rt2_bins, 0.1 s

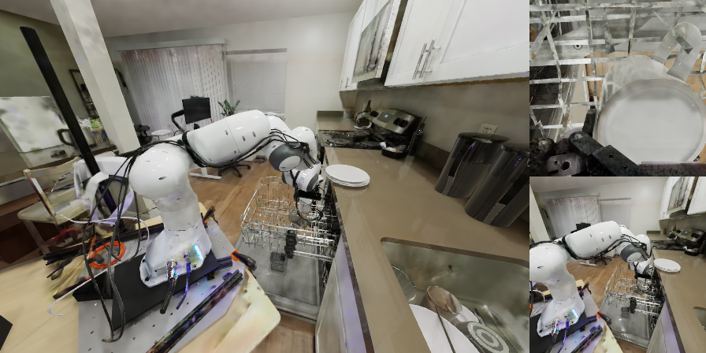R 723 71 -236, 21 21 -95, -61 79 4, 83. Camera -41 -497 405, 54 72 -45, 80 -60 0

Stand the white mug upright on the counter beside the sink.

0 125 129 136 123 125 128 126
